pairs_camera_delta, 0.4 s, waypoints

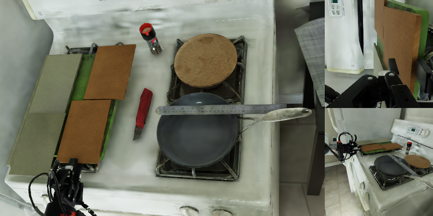R -230 152 987, 16 -82 55, 26 57 78, 28. Camera 901, -28 -47 -84

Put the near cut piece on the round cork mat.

position x=-1 y=-4 z=+11 rotation rx=-0.3 ry=+0.4 rz=+0.4 grip=-1
